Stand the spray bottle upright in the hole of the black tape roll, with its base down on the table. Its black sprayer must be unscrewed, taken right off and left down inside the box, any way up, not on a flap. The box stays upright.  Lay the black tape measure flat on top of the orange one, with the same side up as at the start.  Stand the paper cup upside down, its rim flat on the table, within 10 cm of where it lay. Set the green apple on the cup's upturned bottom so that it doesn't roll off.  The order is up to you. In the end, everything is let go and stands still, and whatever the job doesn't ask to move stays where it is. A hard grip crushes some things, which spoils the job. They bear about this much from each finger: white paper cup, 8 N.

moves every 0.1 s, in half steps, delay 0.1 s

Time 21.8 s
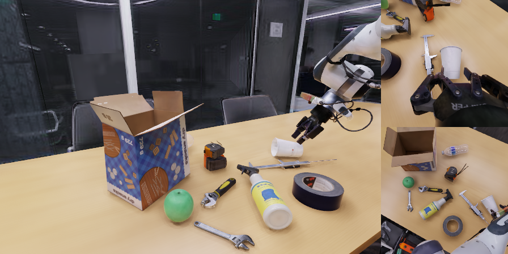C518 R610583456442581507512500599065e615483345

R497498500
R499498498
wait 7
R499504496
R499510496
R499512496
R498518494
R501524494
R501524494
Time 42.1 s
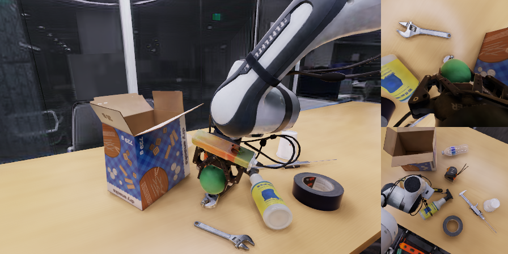C518 R515586382477597512413474541076e589456300

R577464515
R575462519
R580458528
R566464521
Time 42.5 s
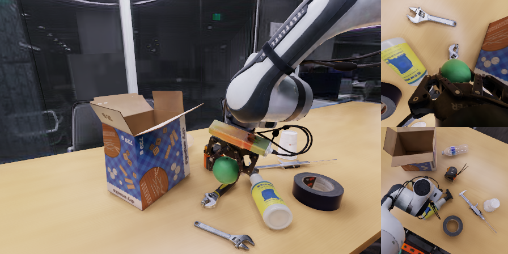C518 R525582388477597512413474541076e594455300

R564460527
R560458536
R564454546
R555462538
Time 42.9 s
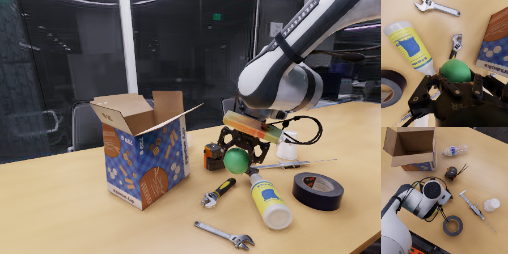C518 R533578395476596512413474541076e599455300

R556462539
R558464543
R562462550
R553468542
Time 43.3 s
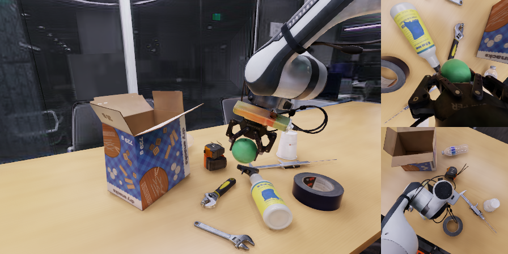C518 R541573403477596512412474540076e600455301

R554472544
R555476548
R560476557
R549482547
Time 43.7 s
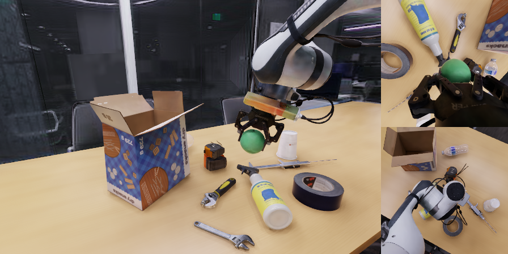C518 R549568411476596512412474540076e601455302

R554484549
R556484552
R564484559
R555486548
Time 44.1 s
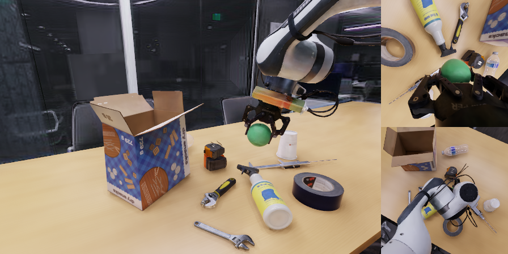C518 R557566419476596512412473540076e599456305

R559486550
R560488551
R567486559
R558488548
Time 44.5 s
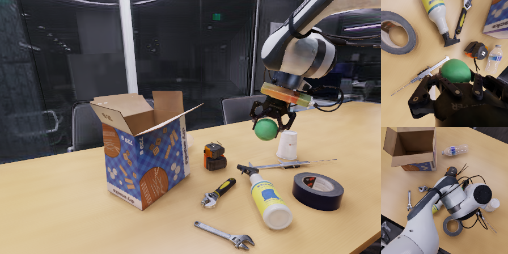C518 R566564427476596512412474540076e597458309

R559488550
R562488553
R568488558
R559490547
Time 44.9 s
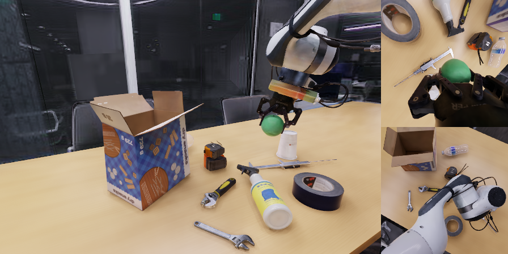C518 R574563435476596512412474540076e595460314

R563490549
R564490553
R571490558
R558490548
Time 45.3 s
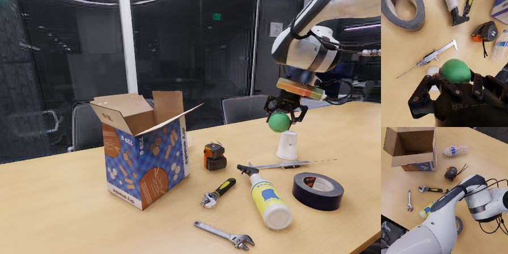C518 R584562443476596512412474540076e593463320

R558494548
R554496546
R550496545
R546496540
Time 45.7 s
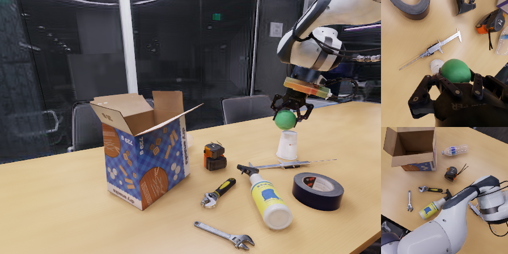C518 R593563450477597511412474540076e593468327

R538494533
R530496527
R524496519
R517496514
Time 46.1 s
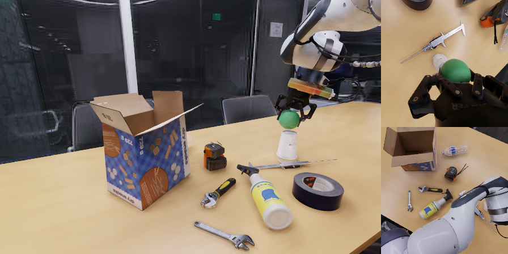C518 R599564455477597511412475540076e593472332

R516496510
R515496509
R515494509
R515494509
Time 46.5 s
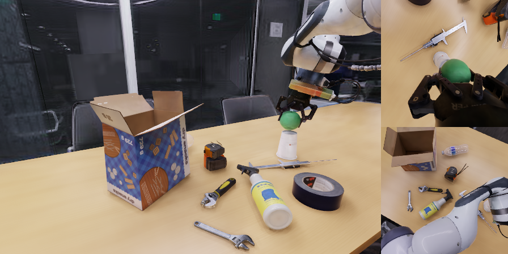C518 R601565458477597511412475540076e593474335

R512492505
R507490502
R504486499
R502484496
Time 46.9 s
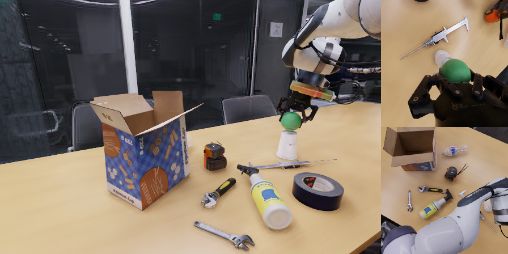C518 R602567459477597511412475540076e594475336

R502484496
R505486496
R505490496
R503494495
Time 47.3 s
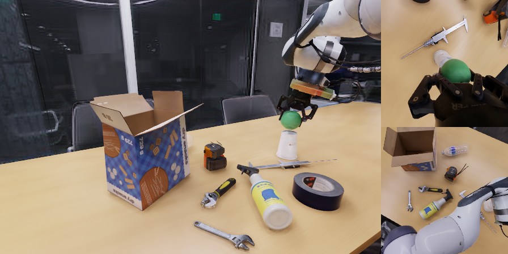C518 R602565459477597510412475539076e594475337

R502498496
R502498496
R502498496
R502498496
R502498496
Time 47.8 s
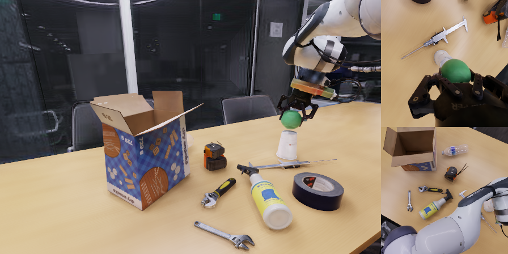C518 R603565459477597510412474540076e594475337

R502498496
R502498496
R499498496
R499498496
R499500496
hold
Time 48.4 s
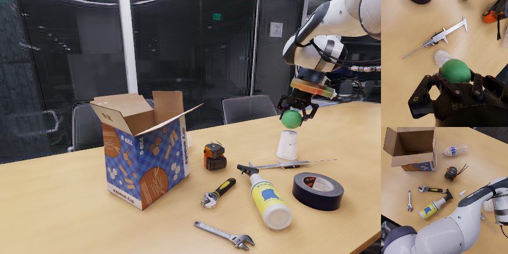C518 R603564459477597510412475540076e594475337

hold
hold
hold
hold
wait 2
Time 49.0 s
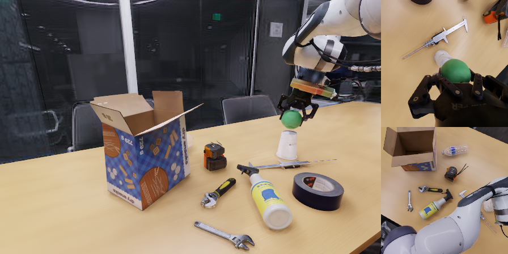C518 R603565459477597510412475540076e594475336

hold
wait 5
R500504500
R500506497
R502510496
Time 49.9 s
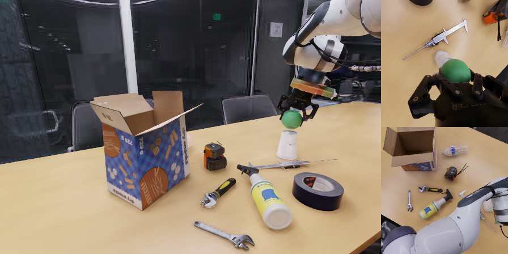C518 R603565458477597509412475540076e594475336

R502512496
R502516499
R501518502
R500514503
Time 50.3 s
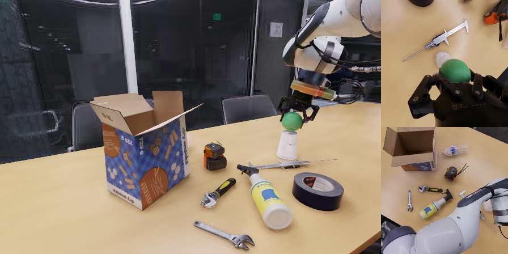C518 R603567457477597509412475541076e594474336

R501508504
R499504506
R501502507
R501502507
